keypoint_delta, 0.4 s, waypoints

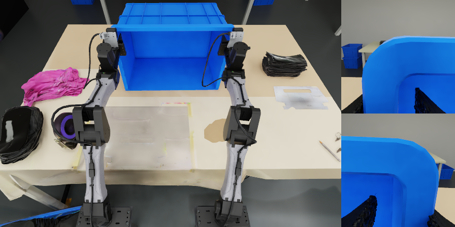R 270 515 797, -1 -13 99, 100 0 1, 40. L -251 513 792, 0 -16 99, 100 0 0, 40. Camera 849, 0 82 57, 100 -1 0

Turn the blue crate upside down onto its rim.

R499504501497502500506502500 L500501500502502501493502499
